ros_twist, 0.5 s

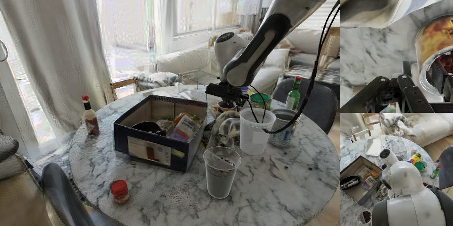R 630 -232 59, 3 -36 -93, 99 13 -2, 32. Camera 120 519 491, 71 -53 -46, -62 -79 -3

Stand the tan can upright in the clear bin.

twist: {linear: {x: -0.003, y: 0.001, z: 0.006}, angular: {x: -0.01, y: 0.01, z: -0.01}}
gripper: {position: 0.000}
